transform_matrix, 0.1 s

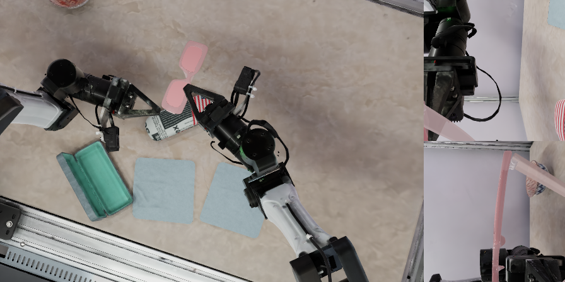R 366 14 198, 46 89 -4, 3 -6 -100, 3. L 322 83 120, -1 -100 2, 1 -2 -100, 0. Camera 165 -94 1125, 13 4 -99, 31 -95 0
right matrix: 0.889 0.028 0.456 0.366 -0.454 -0.056 0.889 0.014 0.050 -0.998 -0.037 0.198; gripper: 0.003
left matrix: -1.000 0.006 -0.006 0.322 0.006 -0.018 -1.000 0.083 -0.006 -1.000 0.018 0.120; gripper: 0.000

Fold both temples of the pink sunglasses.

right matrix: 0.900 0.047 0.433 0.362 -0.433 -0.012 0.901 0.017 0.047 -0.999 0.010 0.198; gripper: 0.000
left matrix: -1.000 0.006 0.001 0.323 -0.002 -0.020 -1.000 0.083 -0.006 -1.000 0.020 0.122
